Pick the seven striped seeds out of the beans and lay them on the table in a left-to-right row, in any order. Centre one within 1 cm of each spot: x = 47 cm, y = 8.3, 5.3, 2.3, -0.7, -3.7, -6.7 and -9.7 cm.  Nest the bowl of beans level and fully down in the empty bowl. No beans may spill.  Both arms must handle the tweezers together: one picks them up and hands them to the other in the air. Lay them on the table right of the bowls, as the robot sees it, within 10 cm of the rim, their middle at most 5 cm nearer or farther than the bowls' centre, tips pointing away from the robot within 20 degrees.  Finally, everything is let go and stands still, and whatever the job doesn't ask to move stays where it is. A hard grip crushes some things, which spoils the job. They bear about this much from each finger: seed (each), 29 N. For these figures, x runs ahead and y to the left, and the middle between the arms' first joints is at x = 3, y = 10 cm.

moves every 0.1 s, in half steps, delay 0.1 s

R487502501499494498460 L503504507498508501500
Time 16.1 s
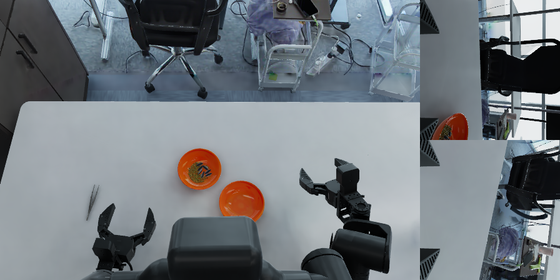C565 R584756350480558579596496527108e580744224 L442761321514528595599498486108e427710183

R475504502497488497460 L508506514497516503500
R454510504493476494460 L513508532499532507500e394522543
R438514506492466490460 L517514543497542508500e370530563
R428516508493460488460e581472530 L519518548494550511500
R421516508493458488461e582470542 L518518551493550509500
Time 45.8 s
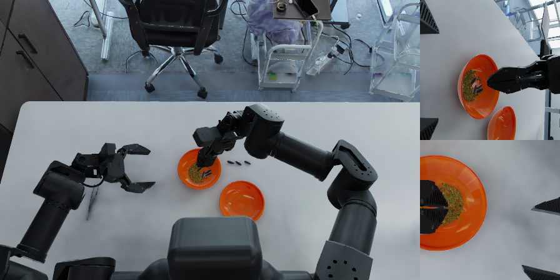C565 R492775356457588479458501591002e588709315 L457776352585550516519499402108e383729261

R501494502
R507482501500508500521
R512470502502518499521
R544466502504530500516
R576468497504536500506
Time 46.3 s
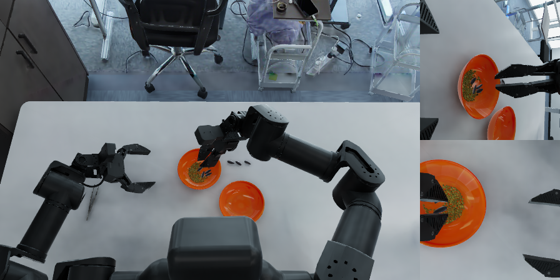C565 R495771356455588485468500595019e592708313 L457776352585550516519499402108e383729261

R576480495502530499500
R550488495502520499500
R522494495500508500500
R508496499
hold
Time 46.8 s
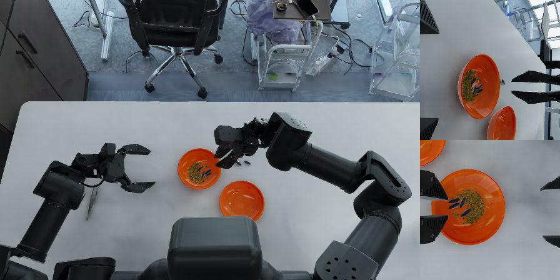C565 R507768355454589495487499599023e603707306 L457776352585550516519499402108e383729261

hold
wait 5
R487500501500492500491
R474504500501482502491
R451508501499464503493
R437512499499452503500
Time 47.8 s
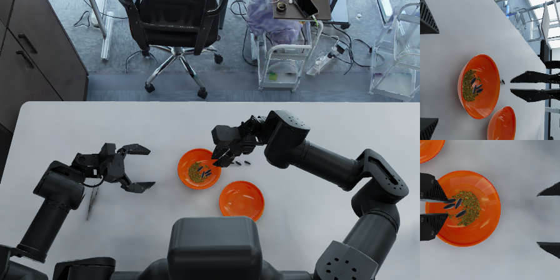C565 R504768355454588489476499597016e600707308 L457776352585550516519499402108e383729261

R437520504499452503500
R445528503499456503500
R465538503500476500500
R482542503500494500500
R493528499
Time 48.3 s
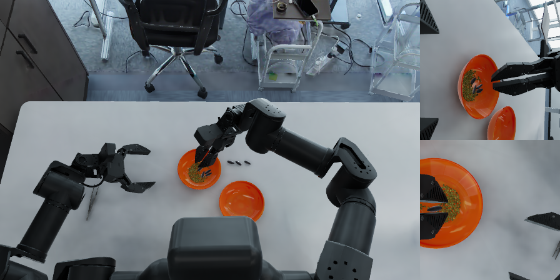C565 R492773356458587474446499584014e587708316 L457776352585550516519499402108e383729261

R498514494
R497504497
R497502499
R497502499
R497504499
R497502499
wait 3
R500516500
R500532500
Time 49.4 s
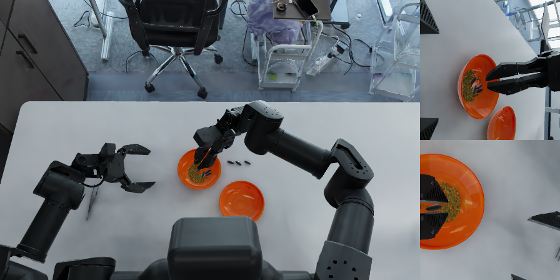C565 R491776355458587474446499584014e585709316 L457776352585550516519499402108e383729261

R501538497
R501534497
R501526497
R499520498
R500512500
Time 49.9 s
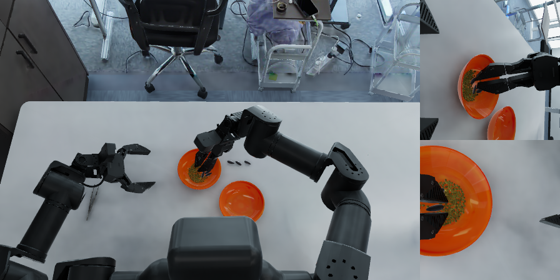C565 R491784355458587474446499584014e584712315 L457776352585550516519499402108e383729261

R500508500
R500504500500500500492
R499502498500500500493
hold
hold
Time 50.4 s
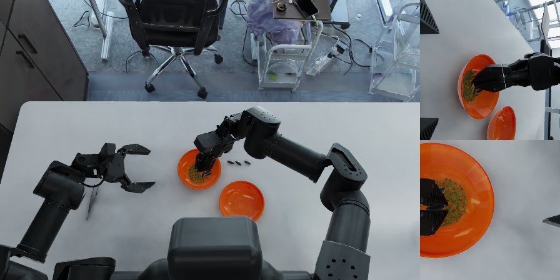C565 R491785355458587474446499584005e584713315 L457776352585550516519499402108e383729261

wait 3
R500480500499504498500
R500460500499508498500
R509424505502526499500
R518402508504542499500
R553422504506544498500
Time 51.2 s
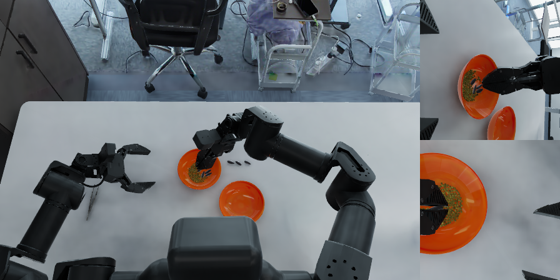C565 R492776355456587479459501591004e588711313 L457776352585550516519499402108e383729261

R584452500504544499500e575502450
R579482498501534497500e559510453
R550492497500520500500
R523496497500508500500
R510498503
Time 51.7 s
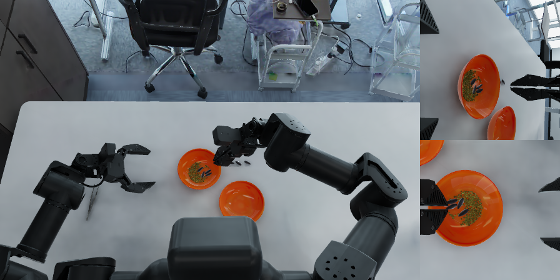C565 R507768355454588494486499599004e602710305 L457776352585550516519499402108e383729261

hold
hold
hold
R492500501500492500510
R483502500500484500510
R465504499499468503507
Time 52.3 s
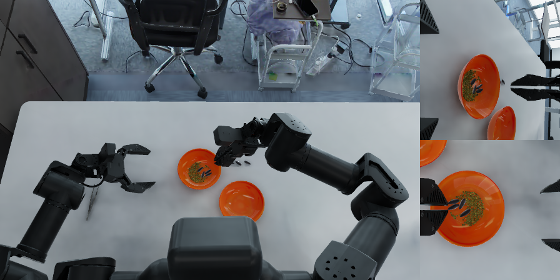C565 R507768355454589494485499599006e602709305 L457776352585550516519499402108e383729261

R454504499499456503500
R451508501499452503500
R446508500499448503500
R453516502499454503500
R460522503501460502500
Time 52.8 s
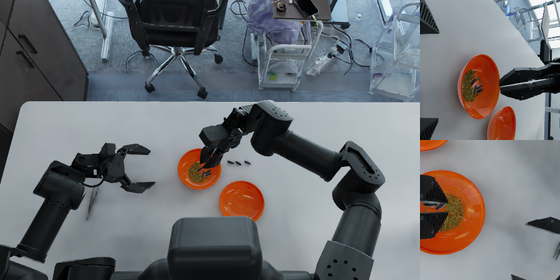C565 R495770353459587473444500583013e590709314 L457776352585550516519499402108e383729261

R477532503500478500500
R488536503
R498522501
R499508498
hold
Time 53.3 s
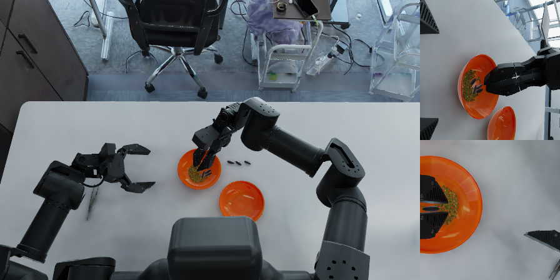C565 R491776354463587468434499575013e581711317 L457776352585550516519499402108e383729261

hold
R498514501
R498528501
R499536498
R501536497
R501528497
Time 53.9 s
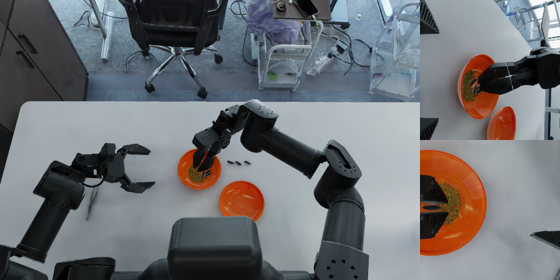C565 R490781354462587468434499575013e580712316 L457776352585550516519499402108e383729261

R499522498
R497514499
R499510498
R500506500500500500493
R500502500500500500493
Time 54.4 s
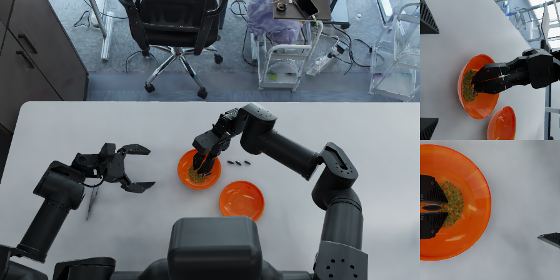C565 R490785354462587468434499575012e579714316 L457776352585550516519499402108e383729261

hold
hold
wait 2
R499484498500504500500
R499466498500506500500
R501440504502524499500
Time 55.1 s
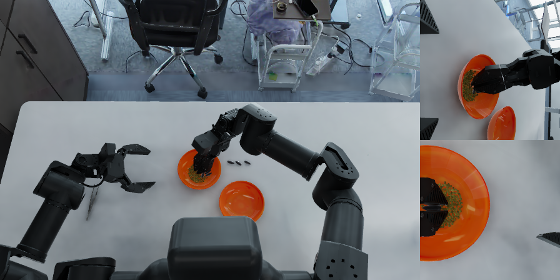C565 R490784353462587468435500576008e580713315 L457776352585550516519499402108e383729261

R505420507501540497500
R527426504504546499500
R548440507504548499500e565500467
R570468502501546497500e564508457
R574484502502542499500
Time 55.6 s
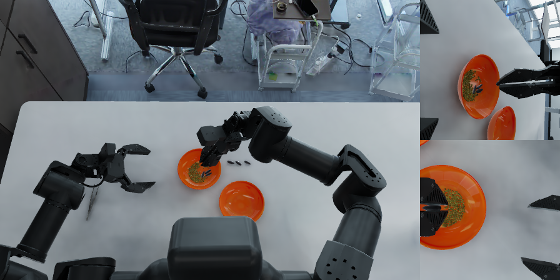C565 R497769355455588485468500595008e593711311 L457776352585550516519499402108e383729261

R560494499502530499500
R539496499500518500500
R516498498500508500500
R509498501
hold
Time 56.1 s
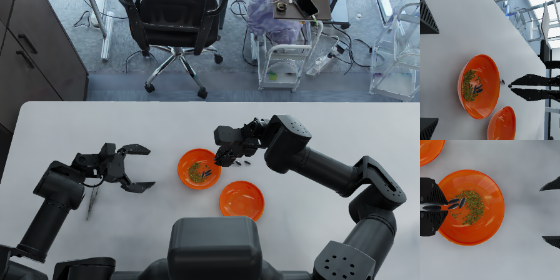C565 R507768355454588495487499599008e602712304 L457776352585550516519499402108e383729261

hold
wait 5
R512502504500508500500
R524504505498514501500
R547510509498526501500
R564514515500538500500
